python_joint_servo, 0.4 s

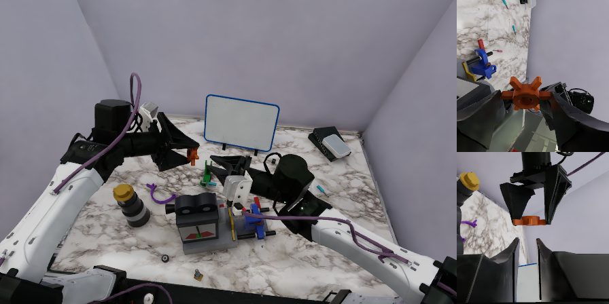R joints 45 78 55 27 -34 -55, 263 59 337, 18 98 6, 53 -15 84, 21. L joints -8 72 73 -31 43 -59, 304 130 332, 54 -75 -38, 8 -40 91, 65. Camera -77 5 810, 63 4 -78, 9 -100 3
right.servo_j([0.779, 1.362, 0.959, 0.480, -0.600, -0.962])
right.gripper.move(0.021)
left.servo_j([-0.132, 1.252, 1.267, -0.537, 0.755, -1.035])
left.gripper.move(0.065)

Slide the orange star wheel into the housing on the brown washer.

right.servo_j([0.820, 1.424, 1.028, 0.467, -0.550, -0.962])
left.servo_j([-0.130, 1.254, 1.269, -0.536, 0.752, -1.034])
left.gripper.move(0.053)
